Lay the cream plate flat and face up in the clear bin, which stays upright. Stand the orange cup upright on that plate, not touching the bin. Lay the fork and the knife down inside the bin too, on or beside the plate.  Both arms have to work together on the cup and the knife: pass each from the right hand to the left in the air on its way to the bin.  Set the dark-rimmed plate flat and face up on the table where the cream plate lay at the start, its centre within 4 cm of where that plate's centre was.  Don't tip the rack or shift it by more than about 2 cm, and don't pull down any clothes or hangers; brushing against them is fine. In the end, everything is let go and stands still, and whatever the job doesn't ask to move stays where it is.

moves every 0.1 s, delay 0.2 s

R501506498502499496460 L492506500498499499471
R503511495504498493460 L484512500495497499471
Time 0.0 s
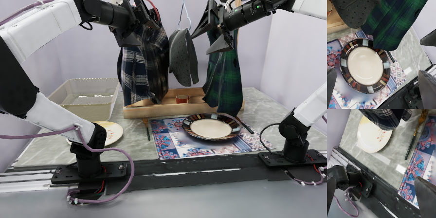C523 R527523442423541549563562547088 L485515439559521578572443461087

R505520492508497488460 L474522498491496498479
R508527491511496483481 L470527495489496497500
R509526493511497483486 L476522490491498496500
R512524495512497482495 L479523487491500495500
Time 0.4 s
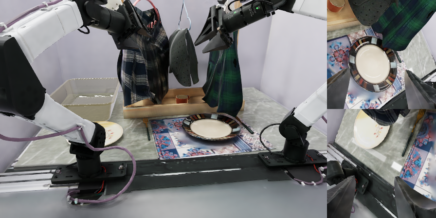C523 R526526440424544548565557551040 L479520442553526581575441470058

R514526496514497481500 L481525486490501494500
R513524497512498483500 L483523488491501495500
R514525496513498482500 L483525488490501495500
R515525498514498481500 L484526486491502495500
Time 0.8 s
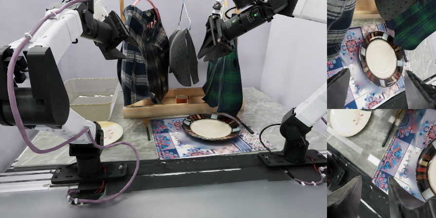C523 R528534436428551548569542559031 L468528441547532583574434484058

R514522498513498483500 L486524487492502495500
R515523499513498482500 L484527486492501495500
R516523499514498482500 L485527485493502494500
R515522499513498483500 L486525487494501495500
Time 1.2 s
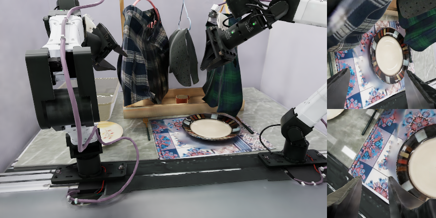C523 R530541433434556550571524566031 L460537439542538582571429497058

R516523499513498482500 L484528486494500494500
R516521501513498482500 L486528485494501493500
R516521500513498482500 L484530486494500492500
R516522500513498482500 L483532486493499491500
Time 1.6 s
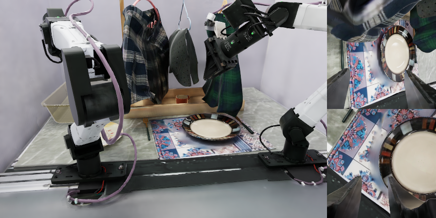C523 R532548431440560553570507572031 L452545436538542582568427507058

R517523500514498481500 L485531485495499491500
R517523501514498482500 L486529485496499491500
R517524501514498480500 L486528484497498491500
R518525501515498479500 L486528483498498491500
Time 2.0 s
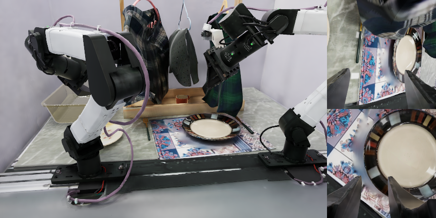C523 R535554429446563556565490575031 L443556433533548581561423521058

R517521501514498481500 L489522485500498492500
R519524501515497480500 L489522484500498492500
R520525501516497479500 L489522484501497493500
R518520503514498482500 L493515488502498494500
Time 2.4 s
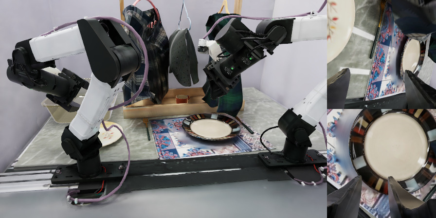C523 R538562426452565560558472577031 L435568428532552579551420532058

R519522502515497480500 L494516487501497493500
R520522502517497480500 L493516486500497494500
R522526500519495477500 L491520484499495493500
R524529500520494475500 L492521484499495492500
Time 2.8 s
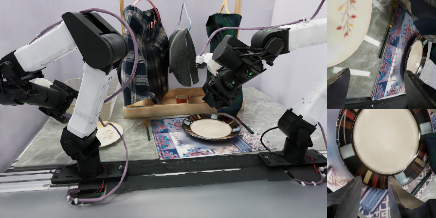C523 R541569424459565564548456576031 L429575424530552580546418535058

R524526503521495476500 L497518487499497494500
R523522504521495478500 L498514490500498495500
R518514506518497483500 L500509493
R516510506516497487500 L501506495501499498500
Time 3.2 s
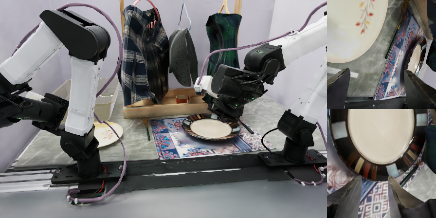C523 R545580422467564570528436572031 L426582419529552580537416541058

R513506507515498489500 L502503497
R513506506514498490500 L503502498502499497500
R511505506513498491500 L503501499502499497500
R510503507512498493500 L503500499502498496500
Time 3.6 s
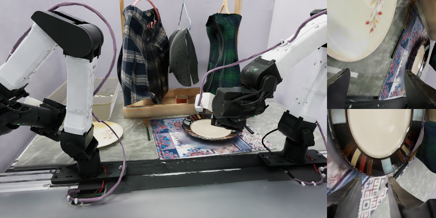C523 R549586421472560575515426565031 L425585418528553580536417542058

R509501507511498493500 L503499500502499497500
R507501506511498494500 L503498500502499497500
R506502506511498494500 L504498500501499497500
R506501506511498495500 L504497500501499496500
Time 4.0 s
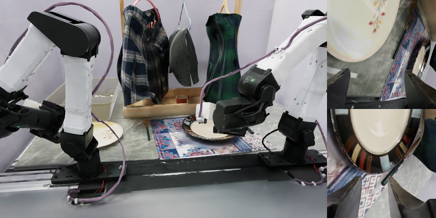C523 R550589421475558577507421561031 L424587417528552580535416542058

R505498506509499497500 L505496500502499496500
R504495506508499499500 L504496500502499496500
R503493506507499500500 L505495501502499496500
R503493506507499499500 L505495501502499496500
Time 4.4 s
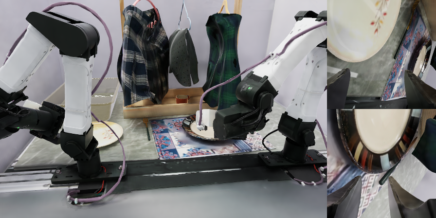C523 R551591421476556579502419558031 L424587417528553580535417542058

R504493506507500499500 L505495501502499497500
R503494506506500499500 L504495501502499497500
R504496505505500499500 L503496502
R503498503503500498500 L501497502
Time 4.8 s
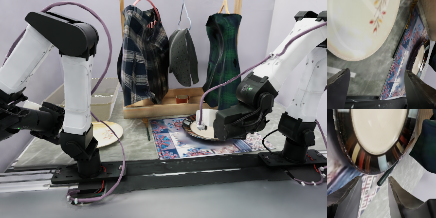C523 R551590421475554580503417556031 L425587417529552580534416542058

R503499502 L500498502
L499498502
L499499501
hold
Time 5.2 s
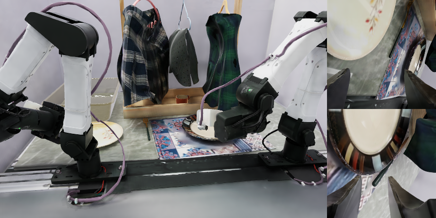C523 R552589423475551582502415553031 L425586417529551581532415541058

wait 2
R499508500500498498500 L497509501498498497500
R498516501501497495500 L495517501497497495500
R499530503502494490500 L493531503496494490500
R497539505502492488500 L490542504495492489500
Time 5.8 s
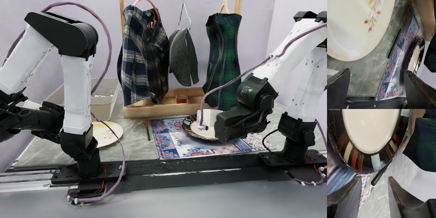C523 R552590423476551583501415553031 L425587417529550582531414541058

R494538507501492491500 L490541507498493492500
R489532508500494496500 L490536510501495496500
R484522512499496501500 L492523516508496499500
R483515515499497503500 L495514520514498499500
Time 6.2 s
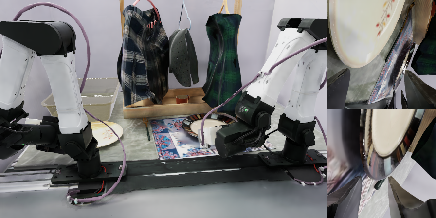C523 R555601425479551583484414549031 L426597418532547582514412545058

R483508519499498504500 L498507522514498499500
R483503520499497503500 L499503522512499501500
R483500515499497503500 L498501518508499504500
R484499509499496504500 L496500513505498503500
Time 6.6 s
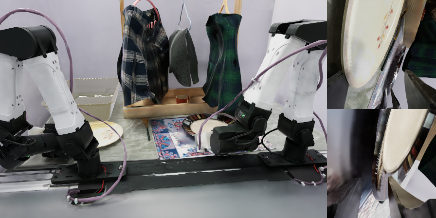C523 R553605430480551583483414549031 L426601423533537587508407536058

R485499503498496504470 L494499509504497502460
R488500500498497504470 L494498506503498502460
R491500500497498504481 L495497505503499502460
R491499500498499504492 L497496505502499501479
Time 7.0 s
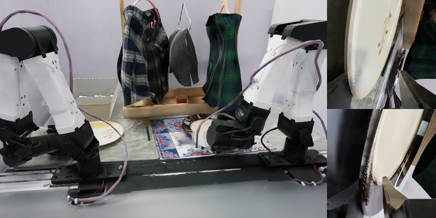C523 R551605433478550584482414547014 L427602425532534588510406533034

R491499500498499504492 L497495505502499500485
R491499499498499504492 L497494505502499500494
R490496496499499505492 L498494503502498499494
R488493494501499505492 L498494502502498499494
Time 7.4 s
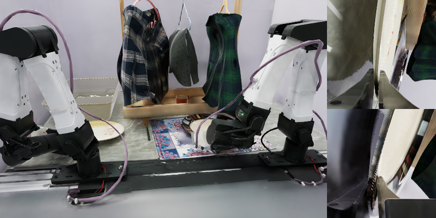C523 R551605433478550583482414547009 L426603426532535588512406533007

R486489490504499505492 L499490498502498498494
R484484488507500505492 L501486494502498498494
R485482488509501505492 L503478488502499498494
R490481492511502503492 L503474483
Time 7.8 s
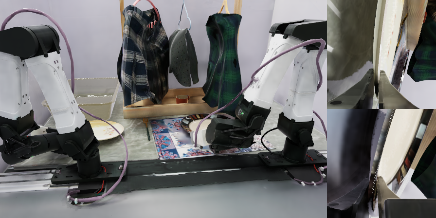C523 R549605432475551583483414548009 L426602426532535588512406533007

R497483497511503502492 L503477485
R500483500512503501492 L505479484
R501483502512503501492 L508482484499504498494
R500483503512502501492 L509483484498504497494
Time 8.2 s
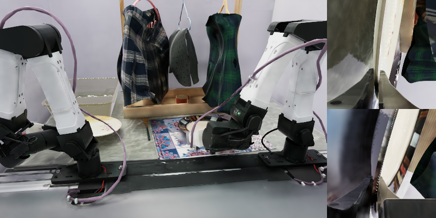C523 R545603428473550582485413548009 L425597423528532591511405530007

R500482503513502501492 L508484485498504497494
R499481504513502501492 L508486487498505497494
R499481504513502501492 L508487488498505496494
R499481505513501501492 L508487488498505496494
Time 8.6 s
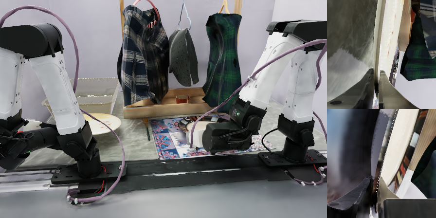C523 R545603427474550583486413548009 L426593420527532591512405529007

R499481505513501501492 L509487488498504496494
R499480504514501501492 L509486487498504496494
R499480505514501501492 L509488489498505495494
R499480505513501501492 L509490491498505495494
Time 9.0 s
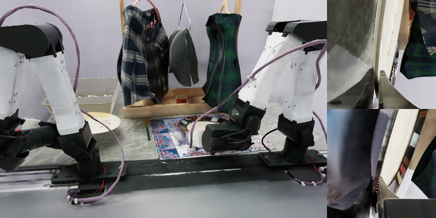C523 R544603427474550583486413548009 L426592418526532591513405529007

R499480507513501501492 L509491493498505494494
R499480507513501501492 L508492493498505494494
R500480507513501500492 L508492493498505494494
R500481507513501501492 L508493493497505494494
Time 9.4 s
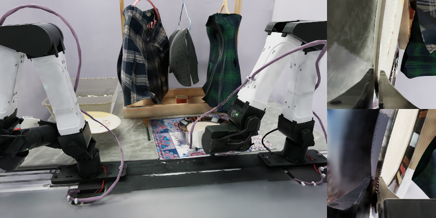C523 R544603426474550583486413548009 L426591417526532591514405529007

R500481507513501500492 L508493495498504494494
R500482508513500500492 L508493496498503494494
R500482508513500501492 L507494498499502494494
R500482508512500501492 L504495499500500496494
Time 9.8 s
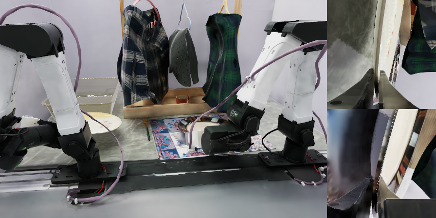C523 R544603426474550583486413548009 L427590416529533590514406530007

R500484507511500501492 L502497500
R500486507510500501492
R500488506508500501492
R500490505507500501492
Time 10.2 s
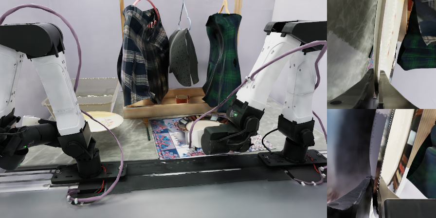C523 R544601426474546585487411544009 L428589416532533589511405531007

R501493503505500500492
R501494503504500500492
R501494503504500500492
R501494503504500501492
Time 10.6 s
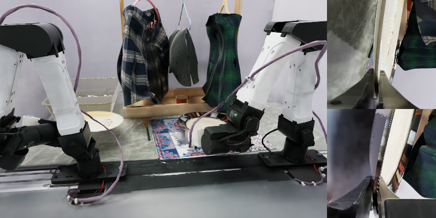C523 R544600427474543586487410541009 L428589416532533589511405531007

R501495503504501501492 L498499497496499501494
R501495503504501501492 L495498493493499502494
R501495503504501501492 L490489487486497505494
R501495503504501501492 L486480483480495507494
